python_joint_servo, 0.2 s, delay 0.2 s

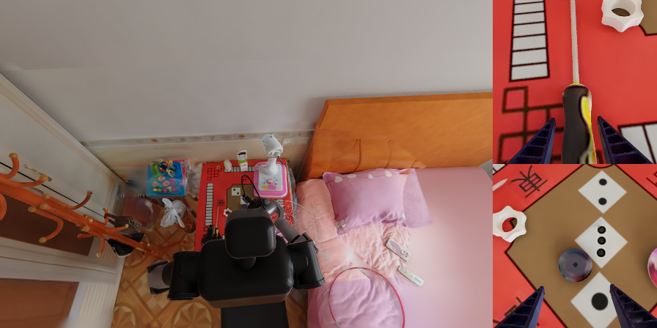R joints -22 -17 29 -84 -28 54 -105, 411 -49 81, 42 41 -81, 70 -71 1, 69. L joints -9 42 -70 -93 -43 46 -12, 272 187 16, 70 -10 -70, -14 -99 0, 45. Camera -95 -12 1511, 51 -3 -86, -9 -100 -2
right.servo_j([-0.392, -0.298, 0.512, -1.469, -0.480, 0.940, -1.826])
right.gripper.move(0.069)
left.servo_j([-0.150, 0.741, -1.228, -1.615, -0.750, 0.806, -0.201])
left.gripper.move(0.045)

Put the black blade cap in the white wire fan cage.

right.servo_j([-0.511, -0.248, 0.594, -1.171, -0.530, 0.764, -1.837])
right.gripper.move(0.068)
left.gripper.move(0.046)
